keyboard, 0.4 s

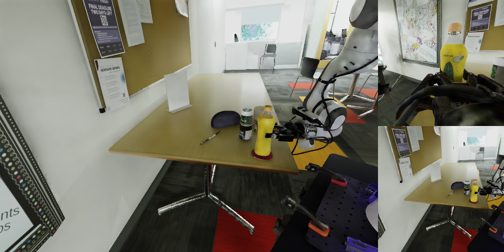R 298 391 681, -99 -9 -12, -12 -1 99, 60. Camera 514, -3 45 89, 100 6 0

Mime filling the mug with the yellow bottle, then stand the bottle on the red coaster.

> d1 x40
